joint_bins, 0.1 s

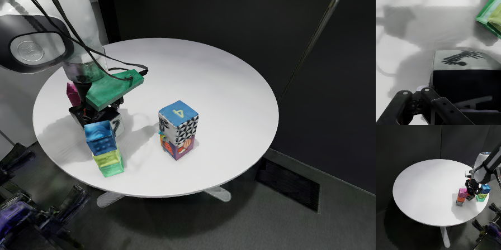R joints -7 28 0 -140 5 168 -96, 463 -58 80, -1 1 -100, -100 8 1, 67. Camera 247 -426 493, 61 29 -74, 50 -87 7

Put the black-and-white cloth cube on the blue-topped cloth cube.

128 119 125 134 125 113 132 81
